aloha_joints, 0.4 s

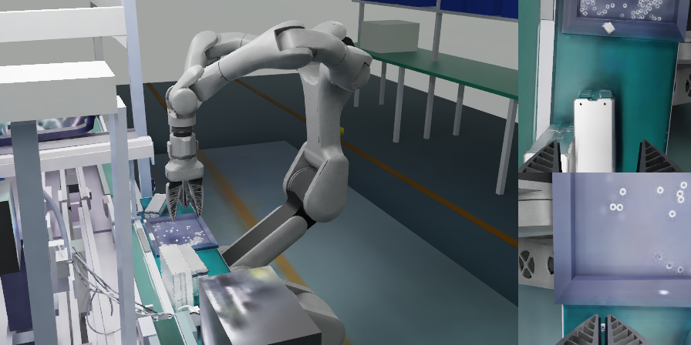R joints 16 -48 -127 -114 45 -53 34, 176 -208 46, -1 1 -100, 100 -4 -1, 4. L joints -36 32 136 -94 -52 40 -53, 280 196 190, 1 0 -100, -100 -2 -1, 65. Base. Camera 663 1677 870, -36 -87 -34, -92 38 0
[-0.634, 0.567, 2.375, -1.642, -0.900, 0.690, -0.931, 0.54, 0.288, -0.844, -2.221, -1.998, 0.782, -0.933, 0.596, 0.03, 0.000, 0.000, 0.000]

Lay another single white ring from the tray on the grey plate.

[-0.634, 0.567, 2.375, -1.642, -0.900, 0.690, -0.931, 0.55, 0.322, -0.980, -2.262, -1.987, 0.777, -0.933, 0.600, 0.02, 0.000, 0.000, 0.000]
